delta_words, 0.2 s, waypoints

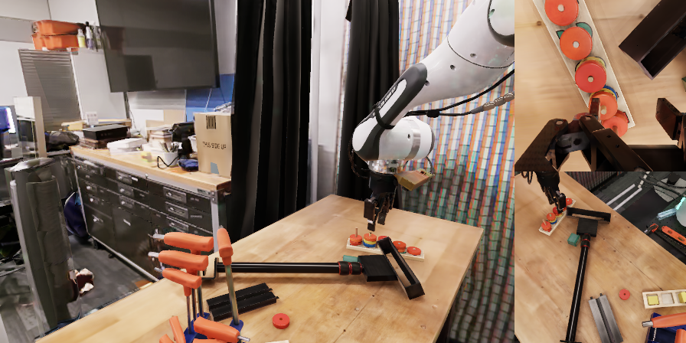R 340 380 815, -3 100 3, -72 0 -69, 52. Camera 475, -1 25 97, 100 2 0

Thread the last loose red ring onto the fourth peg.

R left 25 up 13 near 41 tipnear 1 ccw 2 tipright 1 close 1
